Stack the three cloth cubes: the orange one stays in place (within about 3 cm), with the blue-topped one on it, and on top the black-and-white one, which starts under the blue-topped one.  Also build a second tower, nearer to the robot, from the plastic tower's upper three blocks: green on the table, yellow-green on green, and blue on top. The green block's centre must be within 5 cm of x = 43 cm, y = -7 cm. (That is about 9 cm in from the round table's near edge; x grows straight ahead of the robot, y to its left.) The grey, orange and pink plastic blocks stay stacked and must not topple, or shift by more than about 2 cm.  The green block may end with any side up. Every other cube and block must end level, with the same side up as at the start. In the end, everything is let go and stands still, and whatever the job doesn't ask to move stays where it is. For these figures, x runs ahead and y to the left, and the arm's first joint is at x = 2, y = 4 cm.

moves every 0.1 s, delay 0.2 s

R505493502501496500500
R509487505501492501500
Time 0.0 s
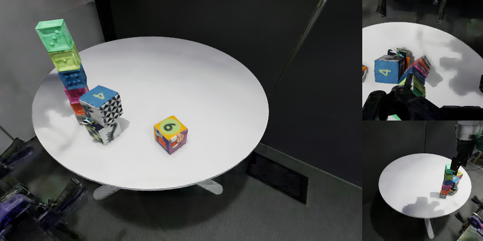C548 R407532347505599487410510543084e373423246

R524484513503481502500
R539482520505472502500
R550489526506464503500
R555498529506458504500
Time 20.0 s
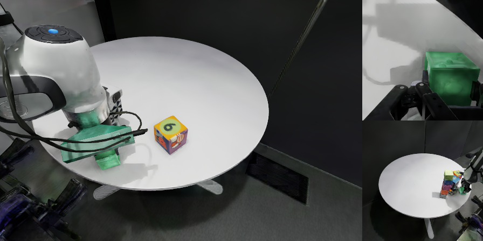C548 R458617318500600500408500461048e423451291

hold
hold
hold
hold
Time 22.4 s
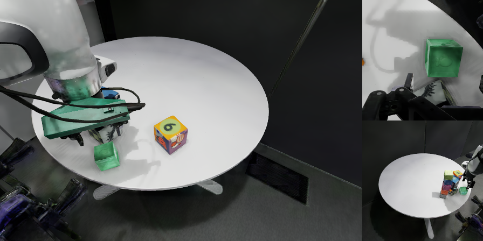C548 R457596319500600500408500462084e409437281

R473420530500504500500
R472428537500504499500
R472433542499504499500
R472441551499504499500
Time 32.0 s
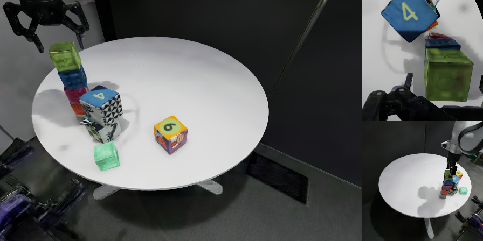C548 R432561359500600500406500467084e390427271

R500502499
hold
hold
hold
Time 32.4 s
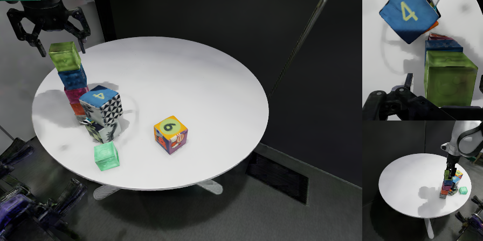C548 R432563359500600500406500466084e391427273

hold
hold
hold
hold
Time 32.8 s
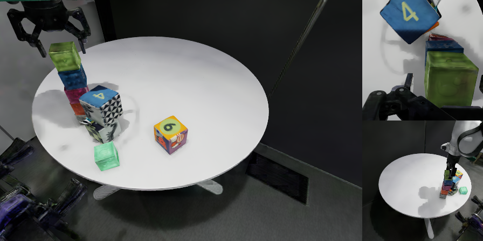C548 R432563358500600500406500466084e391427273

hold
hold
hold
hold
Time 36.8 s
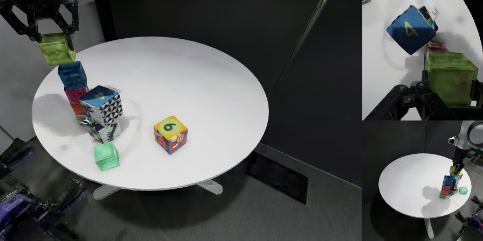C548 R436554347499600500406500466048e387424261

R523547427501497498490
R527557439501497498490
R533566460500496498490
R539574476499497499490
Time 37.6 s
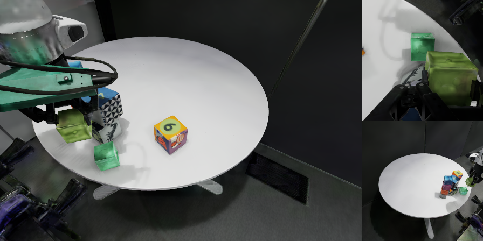C548 R450582314499600502407500463048e397427266

R516543511
R511533509
R508523506
R506517505
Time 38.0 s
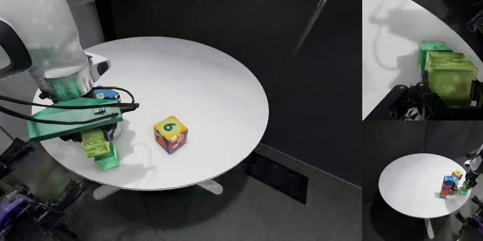C548 R455598316500600500407500462048e408436281

R505510504
R505506504
R505503505
R505502505
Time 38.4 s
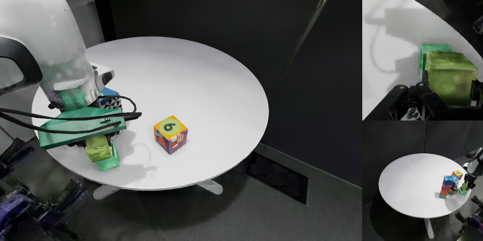C548 R456602316500600500408499462048e412439285

R505501505
R505501504
R505501503
R503502502
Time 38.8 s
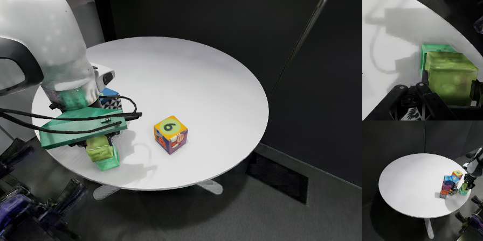C548 R456603316500600500408500462048e413440285

R502502501
hold
hold
hold
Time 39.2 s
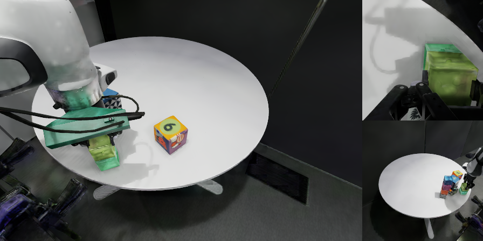C548 R457603317500600500408500462048e413440285

hold
hold
hold
hold
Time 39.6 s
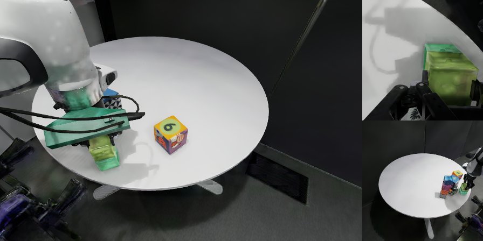C548 R457603317500600500408500462048e414440286

hold
hold
hold
hold
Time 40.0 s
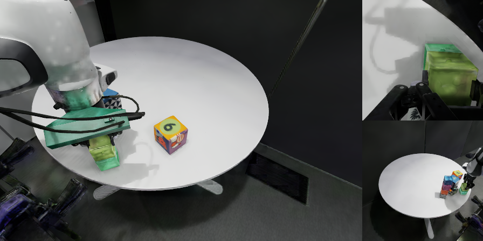C548 R457603317500600500408500462048e414440286

hold
hold
hold
hold
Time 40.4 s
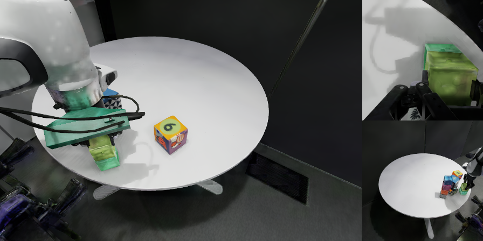C548 R457603317500600500408500462048e414440286

hold
hold
hold
hold
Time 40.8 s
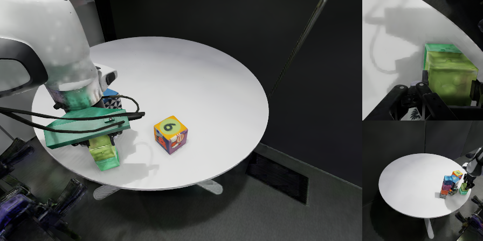C548 R457603317500600500408500462048e414440286

hold
hold
hold
hold
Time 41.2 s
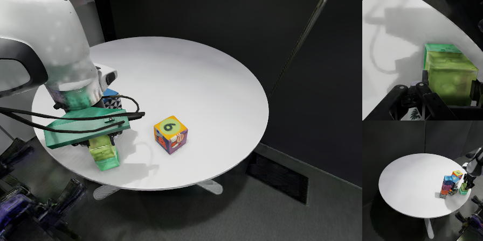C548 R457603317500600500408500462048e414440286

hold
R499499500500500500536
R499499500500500500536
R499499500500500500536
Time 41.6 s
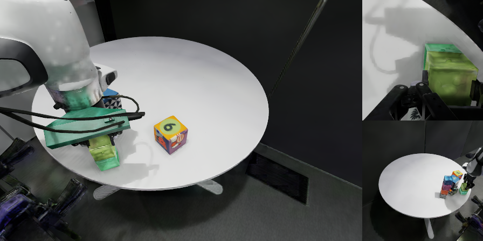C548 R457603317500600500408500462048e414440286

R499499500500500500529
R498489498500500500520
R496480497500500500512
R494461499
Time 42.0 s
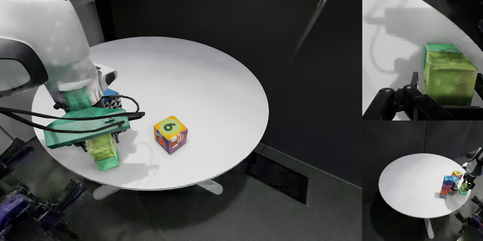C548 R457603317500600500408500462076e413440285

R491444500
R480430514499501501500
R469422527499503502500
R457425541499504502500
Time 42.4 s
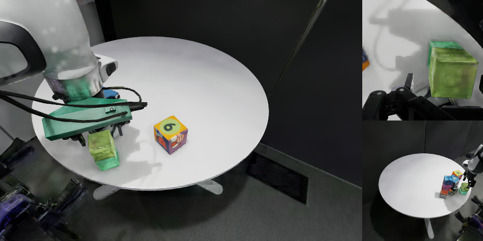C548 R459596319501600501408502461084e409437282

R451432548499504502500
R451442552499504501500
R453451556498505501500
R459462554497504501500
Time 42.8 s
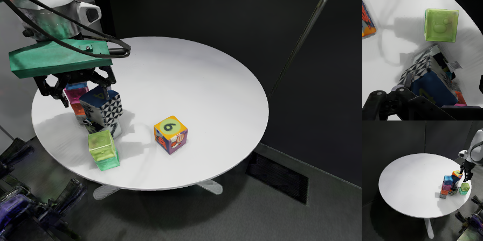C548 R448574336500600502407501463084e395428271

R464472551496504500500
R473483539496503500500
R480492529496503500500
R489502517496503500500
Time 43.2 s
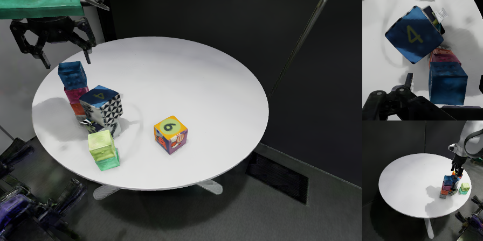C548 R436564352499600503406501465084e391426269

R495508509495502500500
R498508503495502500500
R500506500496502500500
R500502499496502499500
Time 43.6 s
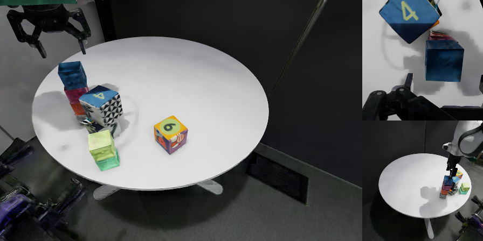C548 R432564358499600503406500466084e390427272

R499500499497502499500
R499499498497501499500
R499499498497501499500
R499499497497501500500
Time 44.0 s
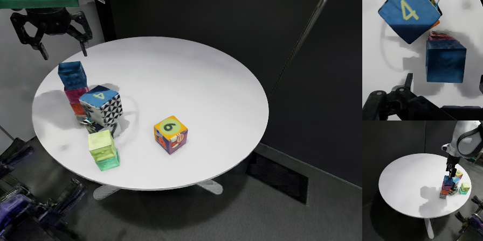C548 R432565359499600502406500467084e391428274

R500500498
R501500498
R502500499
R502501499
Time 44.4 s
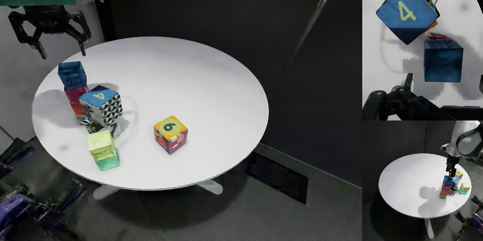C548 R432564358499600500405499468084e391428274

hold
hold
hold
hold
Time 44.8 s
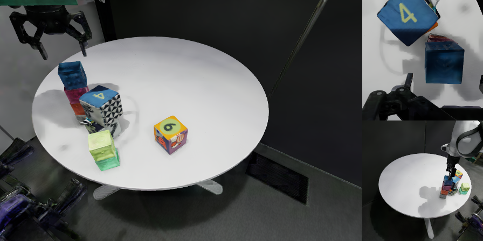C548 R432565358499600500405499468084e391428274

hold
hold
hold
hold
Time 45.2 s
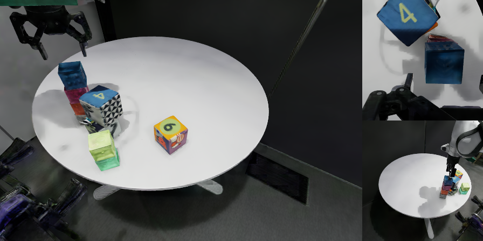C548 R432565358499600500405499468084e391428274

hold
hold
hold
hold
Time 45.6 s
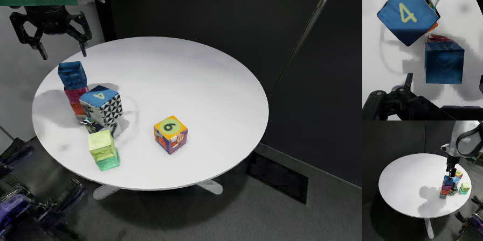C548 R432565358499600500405499468084e391428274

hold
hold
hold
hold
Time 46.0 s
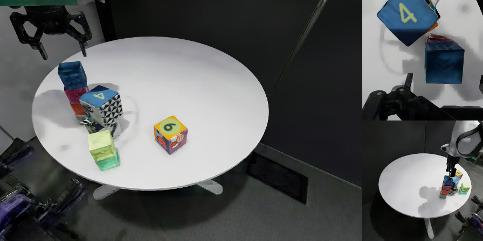C548 R432565358499600500405499468084e391428274

hold
hold
hold
hold
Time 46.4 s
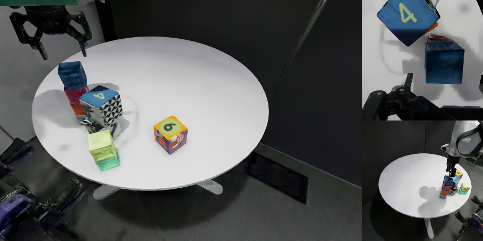C548 R432565358499600500405499468084e391428274

hold
hold
hold
hold
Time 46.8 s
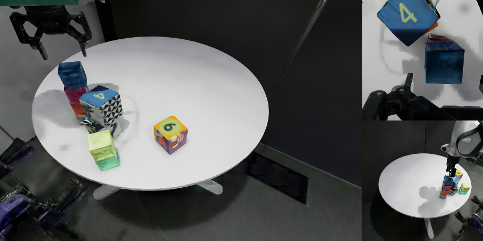C548 R432565358499600500405499468084e391428274

hold
hold
hold
hold
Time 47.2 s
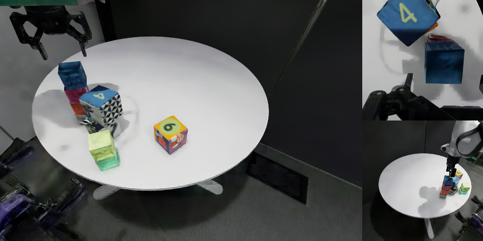C548 R432565358499600500405499468084e391428274

hold
hold
hold
hold
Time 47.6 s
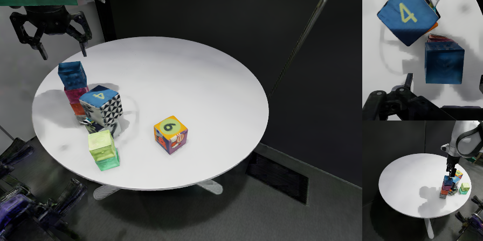C548 R432565358499600500405499468084e391428274

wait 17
R500507497500498499500
R501514494500497499500
R501523493500497500500
R501530493
R501533495
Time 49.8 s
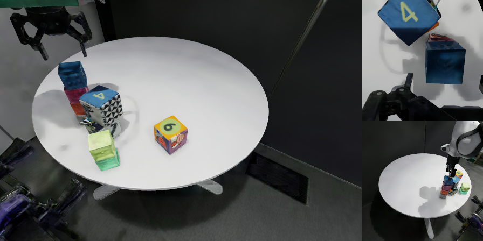C548 R432566358500600500406500466084e391428275

R501534496
R500525498
R500516498
R499508499
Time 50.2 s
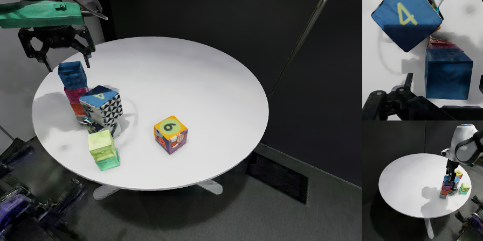C548 R433573357500600500406500465084e393430279

R499504500
R499502500
R499502500
R499502500
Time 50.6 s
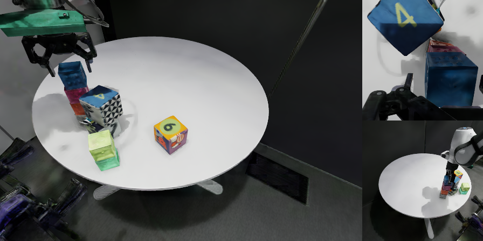C548 R433576357500600500406500465084e393431281

R499502500
R499502500
R499502500
hold
hold
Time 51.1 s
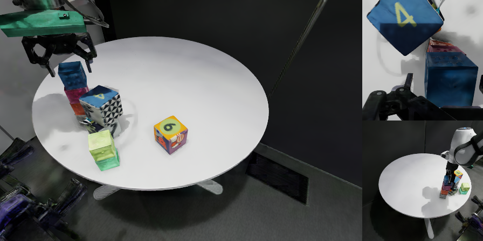C548 R433576357499600500406499465084e394431281

hold
hold
hold
R500500500500500499460
R500499500500500499460
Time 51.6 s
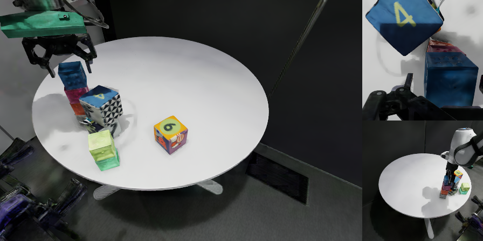C548 R432577357499600500406499465084e394431281

R500499499500500500460
R500499499500500500460
R500499499500500500460
R500499499500500500460
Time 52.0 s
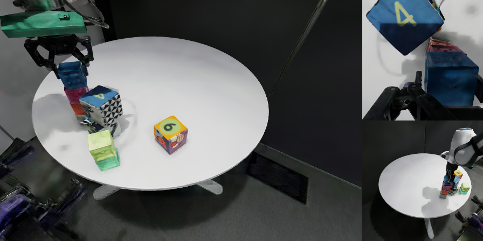C548 R433577357500600500406500465058e394431281

R500499499500500500460
R500500499500500500460
R499494496500500500460
R497489494
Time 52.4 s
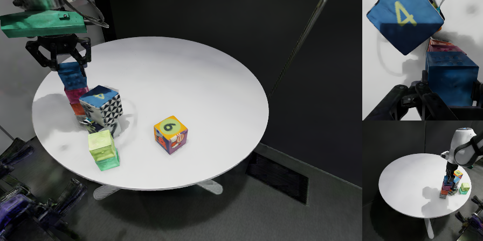C548 R433576357500600500406500465048e394431281

R500477490
R503465486
R514457471499499500490
R524453455
R535460438499497500490
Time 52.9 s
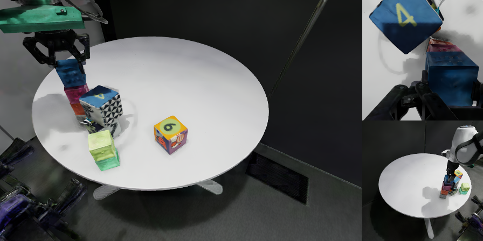C548 R433573356500600501406500465048e393430277

R541469427499497500490
R541487423499497500490
R539502424499496500490
R531523435498496500490
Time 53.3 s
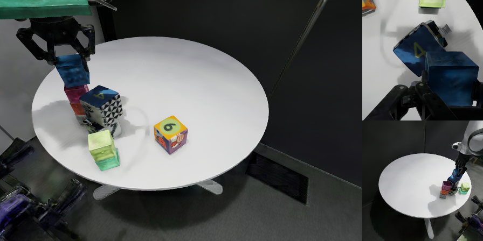C548 R445563341500600501407500464048e391426265

R527538447499496499490
R519548465499497499490
R515553479499497499490
R510550492
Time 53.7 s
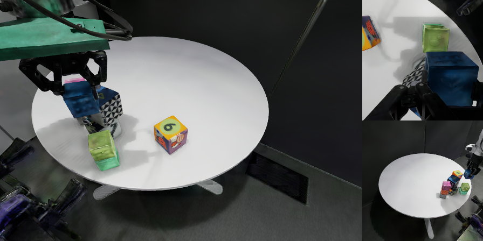C548 R454569321499600501407500462048e393425261

R508544498
R507535501
R507527504
R507519505
